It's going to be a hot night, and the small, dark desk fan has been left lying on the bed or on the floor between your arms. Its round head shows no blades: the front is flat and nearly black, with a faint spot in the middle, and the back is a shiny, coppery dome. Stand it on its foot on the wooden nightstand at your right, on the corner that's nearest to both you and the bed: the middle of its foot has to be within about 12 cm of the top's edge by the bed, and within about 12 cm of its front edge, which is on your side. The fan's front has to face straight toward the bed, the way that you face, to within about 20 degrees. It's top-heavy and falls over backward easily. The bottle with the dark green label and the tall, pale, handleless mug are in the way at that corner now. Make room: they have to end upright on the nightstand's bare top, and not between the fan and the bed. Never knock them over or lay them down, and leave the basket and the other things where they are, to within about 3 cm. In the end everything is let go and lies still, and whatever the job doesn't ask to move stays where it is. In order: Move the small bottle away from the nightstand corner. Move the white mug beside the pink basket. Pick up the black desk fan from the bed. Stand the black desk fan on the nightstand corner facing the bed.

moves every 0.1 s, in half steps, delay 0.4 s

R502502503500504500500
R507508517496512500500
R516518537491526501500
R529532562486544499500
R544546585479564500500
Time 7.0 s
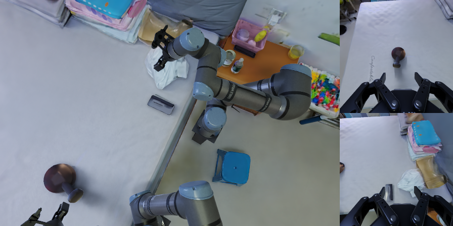C575 R487730377458588523549500587088 L386734205461589524551500586088

R563560609475584501500
R583572630471602503500
R609586645467618503500
R636596657465632506500
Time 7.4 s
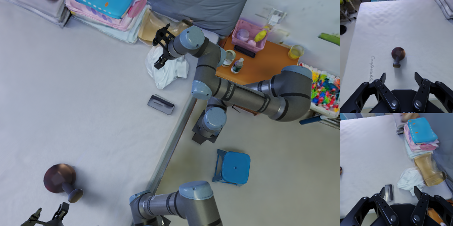C575 R490732381461589525559503580088 L386734205461589524551500586088

R664606662463646507500
R635584623472614507500
R656592620472622507500
R680598613471630510500
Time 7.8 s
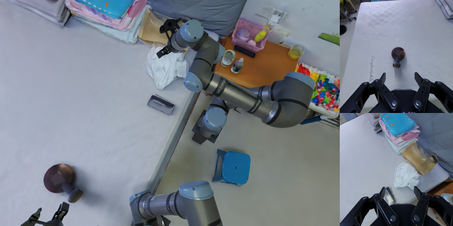C575 R500741397472592528587512547088 L386734205461589524551500586088

R717612613469648511500
R679592587475620509500
R702598576475628509500
R721604560474634510500
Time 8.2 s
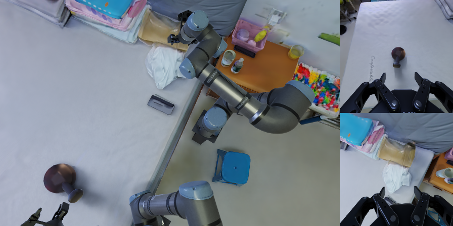C575 R518752414484595528598518494088 L386734205461589524551500586088

R748614547475648512500
R701592530480618509500
R711596515480624509500
R715598497481624511500
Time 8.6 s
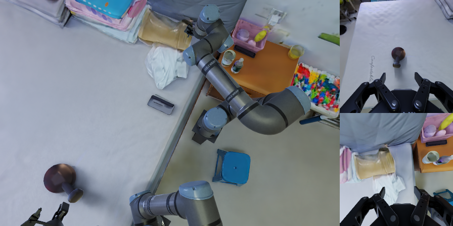C575 R542764425495597523579518442088 L386734205461589524551500586088

R728604480481632511500
R731606465481634511500
R720600450481628511500
R697592442483616510500
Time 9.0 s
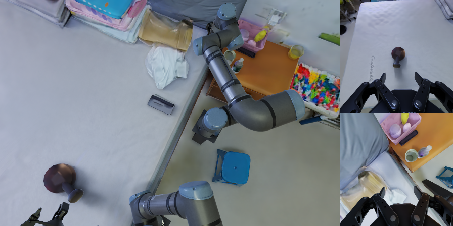C575 R569776429501599515537513408088 L386734205461589524551500586088

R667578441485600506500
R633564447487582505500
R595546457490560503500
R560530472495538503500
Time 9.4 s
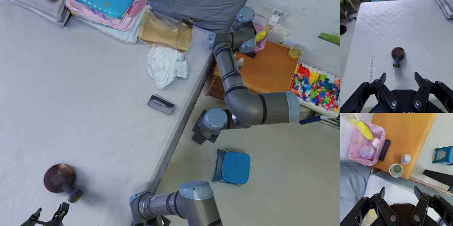C575 R596788425502600506483506402088 L386734205461589524551500586088

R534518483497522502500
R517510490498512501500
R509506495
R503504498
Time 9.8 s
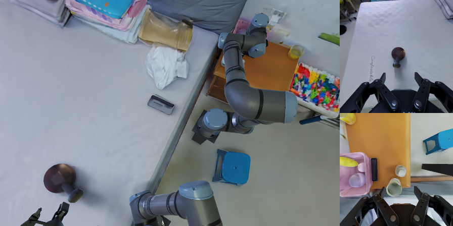C575 R611795419501600501452501412088 L386734205461589524551500586088

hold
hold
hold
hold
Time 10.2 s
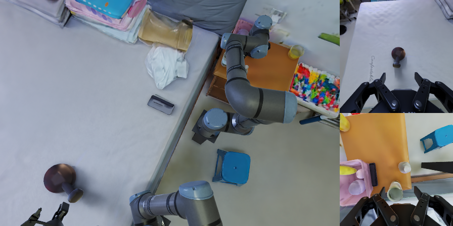C575 R613796418500600500448500414088 L386734205461589524551500586088

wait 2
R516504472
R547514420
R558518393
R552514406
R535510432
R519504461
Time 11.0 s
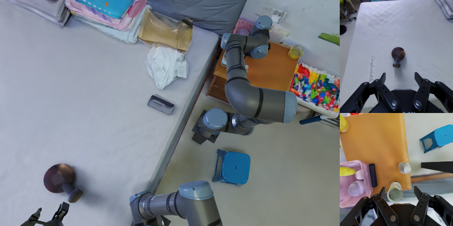C575 R614797416500600499448500415088 L386734205461589524551500586088

R510502481
R504500491
R502498496
hold
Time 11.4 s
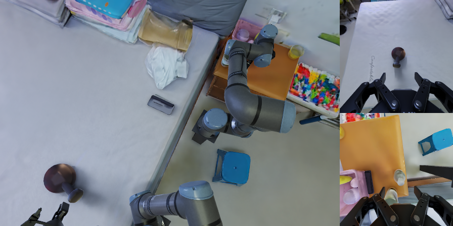C575 R620799405500600499448500415088 L386734205461589524551500586088

hold
hold
hold
hold
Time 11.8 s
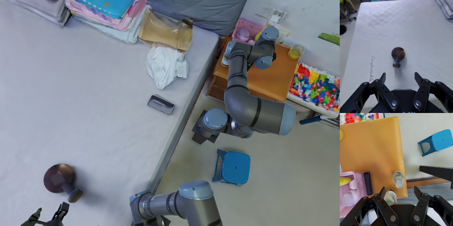C575 R621799404500600500448500415088 L386734205461589524551500586088

R498508501500500500468
R498514501500500500468
R498514501500500500468
R500520500
R500522500500500500480
R500522500500500500495
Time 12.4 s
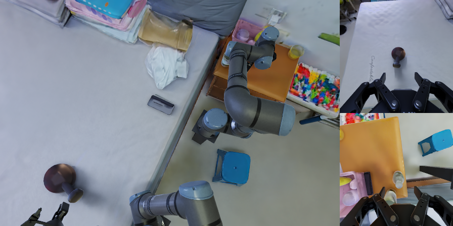C575 R621799404500600500448500415088 L386734205461589524551500586088

R500522500
R499522498
R499520498
R499518498
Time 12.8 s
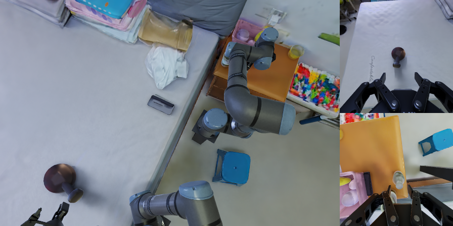C575 R621801404500600500448500415056 L386734205461589524551500586088

R499518498
R500516500
R500516500
R500514500
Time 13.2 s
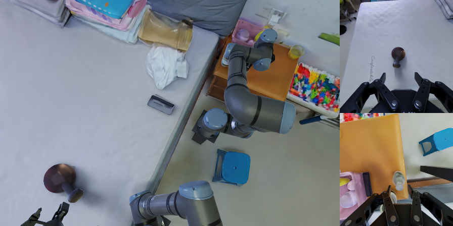C575 R621803404501600500448501415056 L386734205461589524551500586088

R500514500
R499512498
R499510498
R499510498
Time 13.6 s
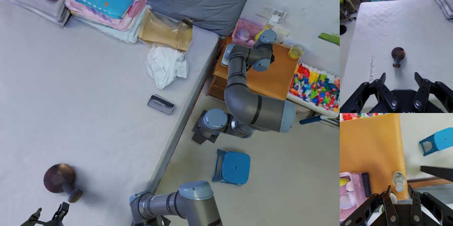C575 R621804404501600500448501415056 L386734205461589524551500586088

R499510498
R498512501
R498512501
R498512501
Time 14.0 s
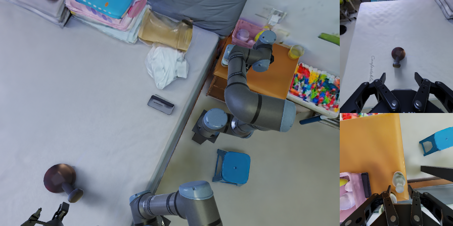C575 R621805404501600500448501415056 L386734205461589524551500586088

R500512500
R499512498
R499510498
R499508498
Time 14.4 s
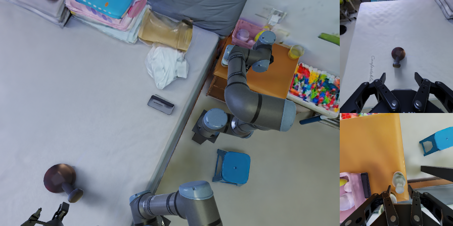C575 R620806404501600500448501415056 L386734205461589524551500586088

R500506500
R500506500
R500504500
hold
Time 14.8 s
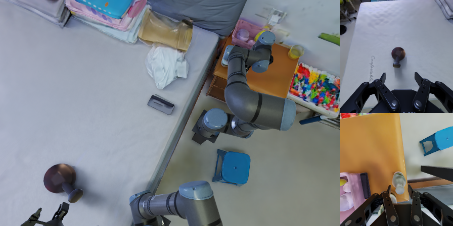C575 R620807404501600500448501415056 L386734205461589524551500586088

hold
hold
hold
hold
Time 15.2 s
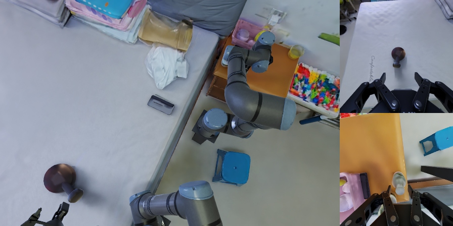C575 R620808404500600500448500415056 L386734205461589524551500586088

R500498500500500500460
R500498500500500500460
R500498500500500500460
hold
R500498500500500500460
R500498500500500500470
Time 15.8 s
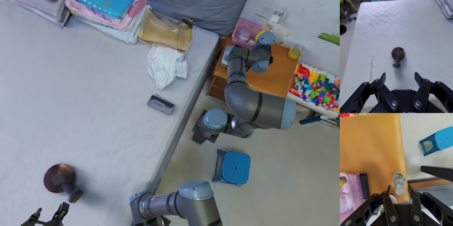C575 R620808404500600500448500415056 L386734205461589524551500586088

R500498500500500500473
R501498502500500500473
R501474502500500500473
R501452502
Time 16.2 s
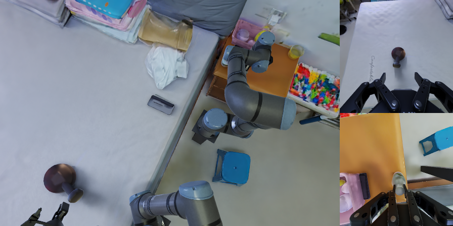C575 R620808404500600500448500415027 L386734205461589524551500586088

R500454500
R500464500
R500478500
R500490500
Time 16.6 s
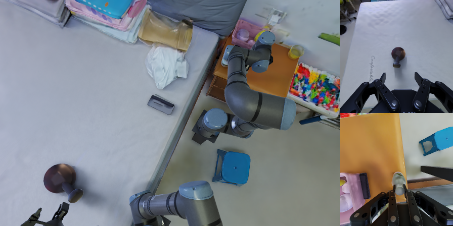C575 R620807404500600500448500415027 L386734205461589524551500586088

R500496500
hold
hold
hold
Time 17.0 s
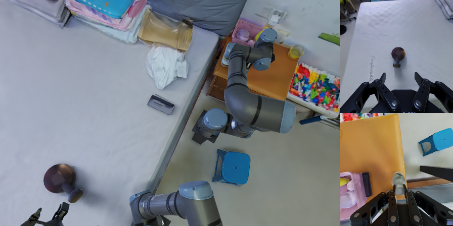C575 R620802404500600500448500415027 L386734205461589524551500586088

hold
R535504496
R614512481
R692520457
R713526445
R672522450
R616516461
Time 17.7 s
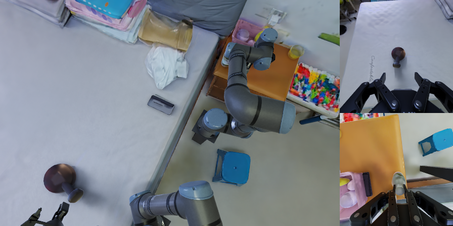C575 R623802404500600500448500415027 L386734205461589524551500586088

R565510477
R532506488
R516504496
R506502499
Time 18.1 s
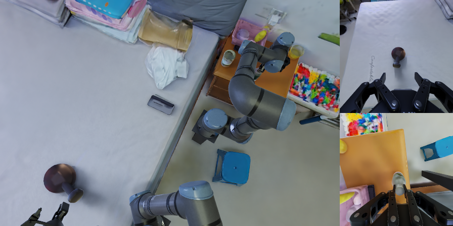C575 R645804399500600500448500415027 L386734205461589524551500586088

hold
hold
R495500503
R495500503
